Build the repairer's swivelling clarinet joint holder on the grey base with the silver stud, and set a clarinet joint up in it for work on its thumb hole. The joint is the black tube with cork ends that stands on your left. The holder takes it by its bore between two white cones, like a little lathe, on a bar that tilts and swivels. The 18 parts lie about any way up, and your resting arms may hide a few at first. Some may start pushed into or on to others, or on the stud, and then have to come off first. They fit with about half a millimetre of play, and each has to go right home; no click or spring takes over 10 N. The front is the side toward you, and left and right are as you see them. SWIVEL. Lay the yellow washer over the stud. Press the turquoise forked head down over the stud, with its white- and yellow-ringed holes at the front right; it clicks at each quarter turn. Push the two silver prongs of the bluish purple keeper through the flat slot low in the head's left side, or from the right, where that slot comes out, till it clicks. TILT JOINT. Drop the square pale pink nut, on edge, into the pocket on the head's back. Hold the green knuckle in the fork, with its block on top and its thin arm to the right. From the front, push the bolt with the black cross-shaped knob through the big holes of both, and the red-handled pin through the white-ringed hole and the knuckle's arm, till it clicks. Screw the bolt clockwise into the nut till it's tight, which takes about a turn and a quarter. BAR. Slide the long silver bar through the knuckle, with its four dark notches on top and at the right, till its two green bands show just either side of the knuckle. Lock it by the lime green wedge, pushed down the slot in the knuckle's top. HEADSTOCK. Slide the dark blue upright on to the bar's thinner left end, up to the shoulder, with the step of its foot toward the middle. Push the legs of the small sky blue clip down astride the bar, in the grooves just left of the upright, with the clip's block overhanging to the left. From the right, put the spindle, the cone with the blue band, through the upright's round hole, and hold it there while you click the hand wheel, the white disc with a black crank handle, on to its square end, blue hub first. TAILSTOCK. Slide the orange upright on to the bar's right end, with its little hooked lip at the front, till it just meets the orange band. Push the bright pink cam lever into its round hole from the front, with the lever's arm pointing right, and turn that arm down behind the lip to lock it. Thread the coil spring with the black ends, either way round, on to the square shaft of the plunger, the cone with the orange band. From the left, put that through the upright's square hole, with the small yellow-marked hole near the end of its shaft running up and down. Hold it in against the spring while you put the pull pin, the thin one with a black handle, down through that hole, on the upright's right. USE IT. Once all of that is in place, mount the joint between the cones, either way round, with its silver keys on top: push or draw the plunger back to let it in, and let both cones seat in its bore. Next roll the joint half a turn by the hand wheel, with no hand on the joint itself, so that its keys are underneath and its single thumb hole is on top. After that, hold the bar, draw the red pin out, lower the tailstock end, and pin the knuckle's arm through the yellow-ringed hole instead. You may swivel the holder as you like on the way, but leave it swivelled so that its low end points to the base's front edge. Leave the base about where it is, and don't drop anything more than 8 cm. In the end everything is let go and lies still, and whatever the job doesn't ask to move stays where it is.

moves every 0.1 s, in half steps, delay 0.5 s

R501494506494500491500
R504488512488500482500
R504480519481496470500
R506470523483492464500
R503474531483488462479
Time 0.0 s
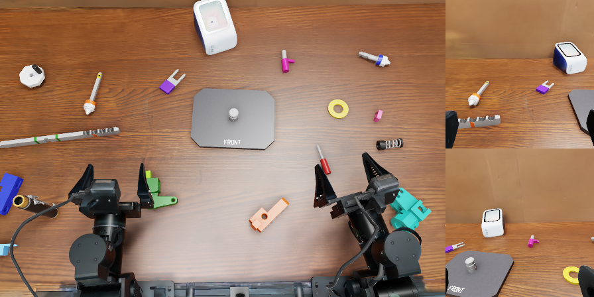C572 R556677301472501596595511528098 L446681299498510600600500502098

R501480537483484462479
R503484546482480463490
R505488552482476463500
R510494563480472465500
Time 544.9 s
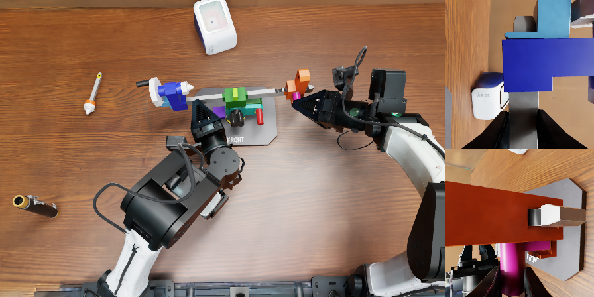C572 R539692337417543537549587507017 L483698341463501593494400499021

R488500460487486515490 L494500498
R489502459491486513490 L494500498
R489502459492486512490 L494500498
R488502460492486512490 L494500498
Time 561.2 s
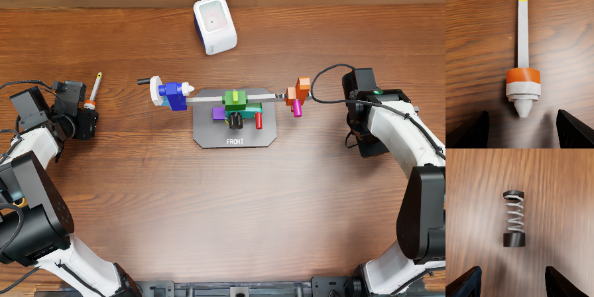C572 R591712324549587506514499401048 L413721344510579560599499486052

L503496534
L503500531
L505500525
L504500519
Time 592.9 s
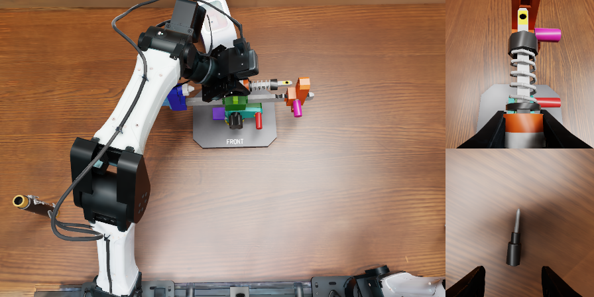C572 R634711265490598519585498553043 L512682342575566503504499400026

R514496500
R513494506
R513494509
R513494509
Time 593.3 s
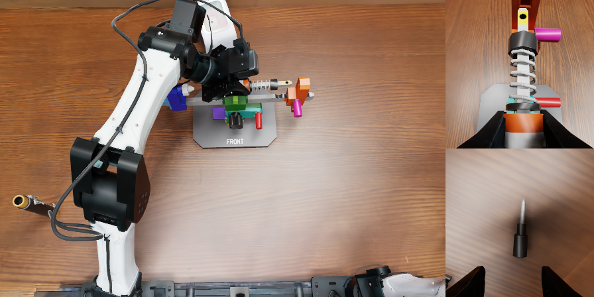C572 R634711262488597520587501549043 L512682342575566503504499400026

R513494509
R513494509
R510496507
R507498505
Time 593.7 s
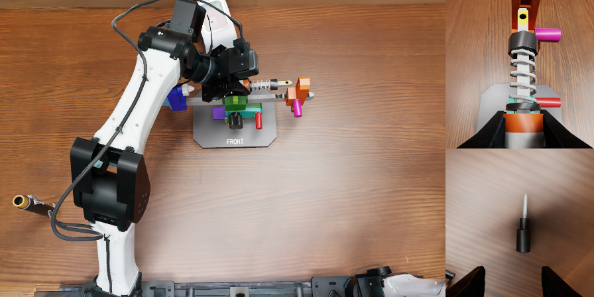C572 R634712261486597521588502547043 L512682342575566503504499400026

hold
hold
hold
hold
R498522503500506500500
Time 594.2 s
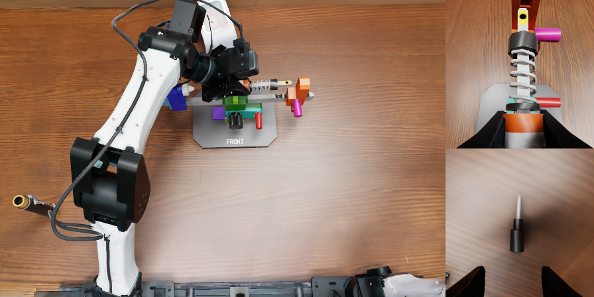C572 R636711262487597522588501548043 L512682342575566503504499400026

R495540507500510500500
R488552507499514502500
R476542503498512506500
R478536504498510506500
R481534506498506506500
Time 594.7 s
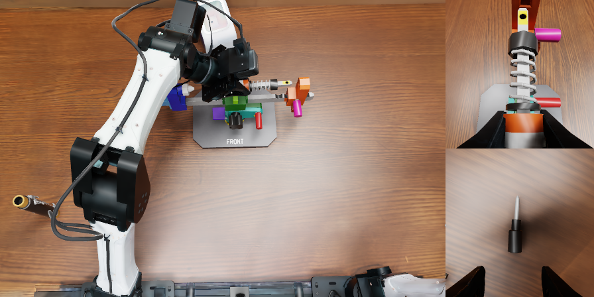C572 R636711262487597523588500548043 L512682342575566503504499400026

R481536506498504506500
R478534507498502506500
R480530508
R480528508
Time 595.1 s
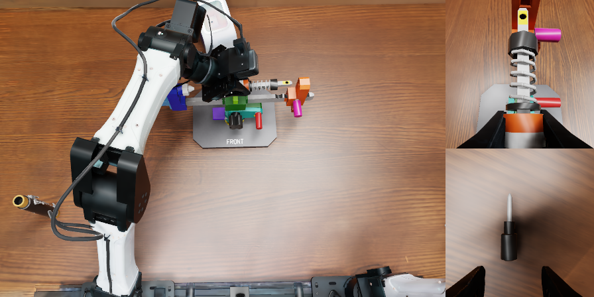C572 R637716263490597524590498544043 L512682342575566503504499400026

R480528508
R478528507498502506500
R479524505
R481518504
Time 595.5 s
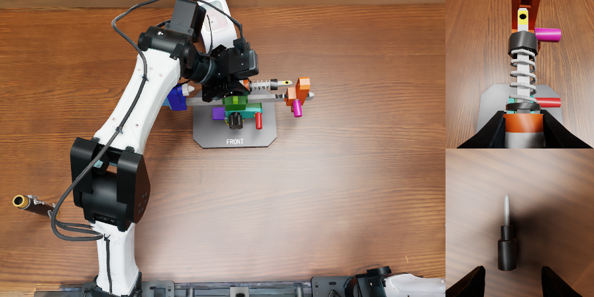C572 R637720263490597524590499543043 L512682342575566503504499400026

R483514503
R483512503
R483512503
R483512503
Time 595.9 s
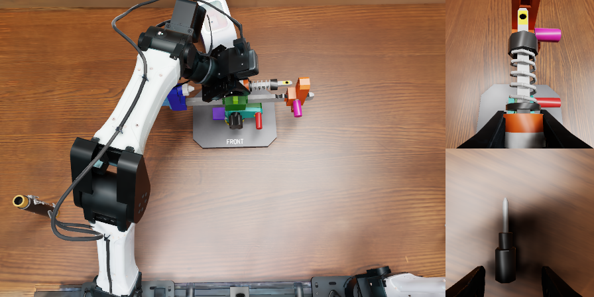C572 R636722264490597524590499543043 L512682342575566503504499400026

R486510503
R492506502
R497502501
hold
hold
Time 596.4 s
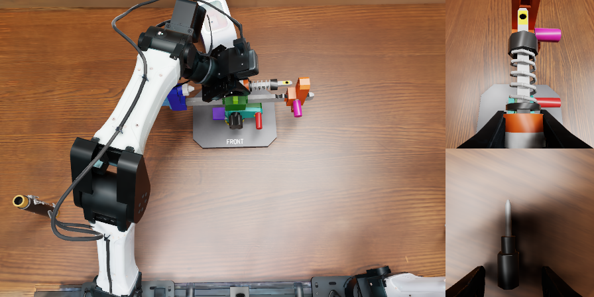C572 R635723264489597523590500543043 L512682342575566503504499400026

R497502501500500500460
R497502501500500500460
R496502499500500500481
R497500498500500500486
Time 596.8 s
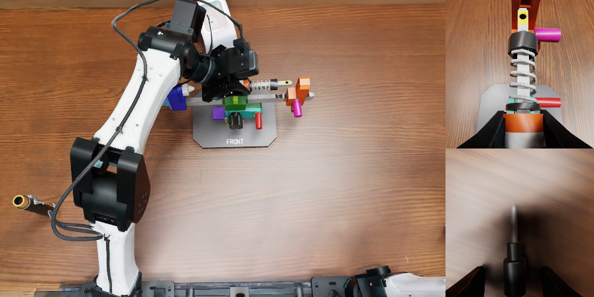C572 R634724264488597523591501542043 L512682342575566503504499400026

R497502498500500500486
R497502498500500500486
R497500498
R497500498
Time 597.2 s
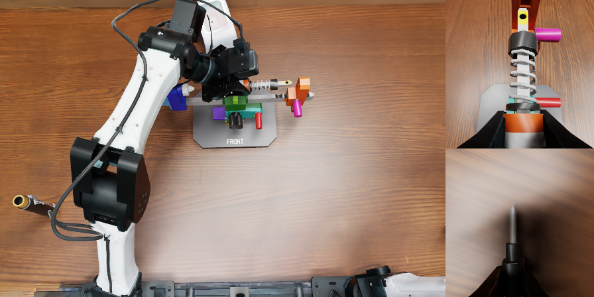C572 R635724265489596524591501542014 L512682342575566503504499400026

R497502498
R497502498
R497500498
R497500498
hold
R498502496
R499488497
R501476498
R504460501
R514444505502502494490
R524432529506512495490
R527430550508524498490
R519438568512534508490
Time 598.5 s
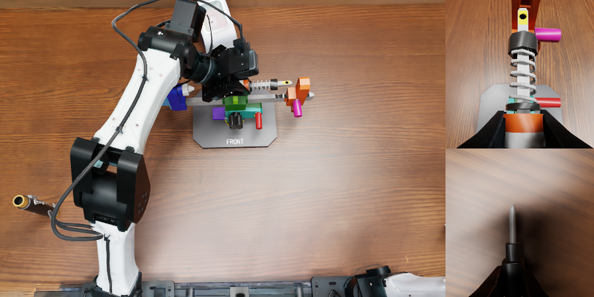C572 R634724265488596524591501542014 L512682342575566503504499400026

R512444578513542513490
R507448582512548518490
R501450583511550522490
R498452581511550527490
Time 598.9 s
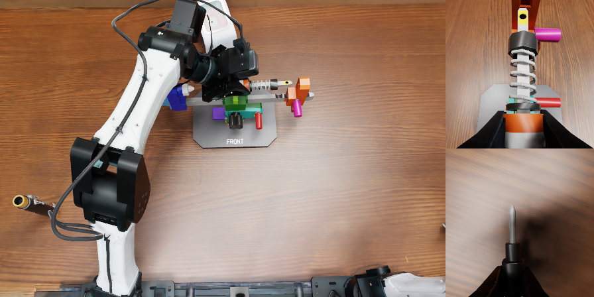C572 R631720265483596523592507540014 L512682342575566503504499400026

R495454581509550530490
R491454581506548533490
R486454580505548535490
R485452579504546537490
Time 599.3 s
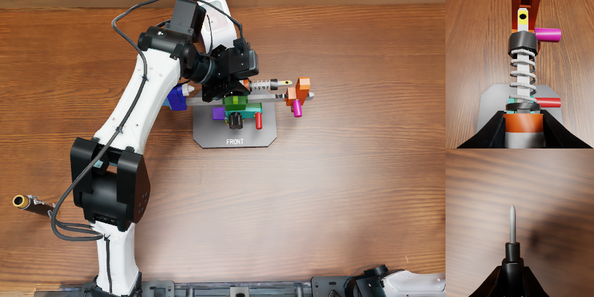C572 R630714276480593529596514524014 L512682342575566503504499400026

R481452577502546536490
R480452576501544537490
R478450575498542538490
R477450572496542541490
